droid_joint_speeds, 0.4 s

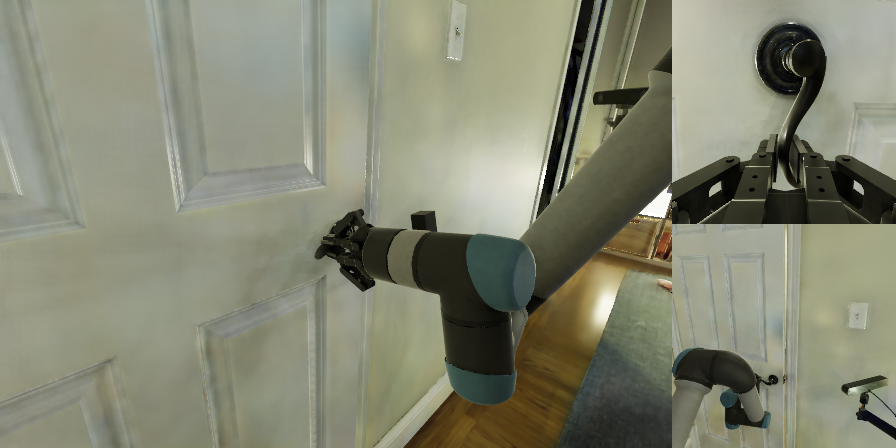R joints -176 -38 102 -232 -102 89, 755 136 143, 97 -14 -20, -21 -3 -98, 11. Camera 407 526 357, 62 -71 -32, -75 -66 1

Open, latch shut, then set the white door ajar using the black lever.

[-0.02, 0.01, -0.05, 0.06, 0.04, -0.01, 1.00]
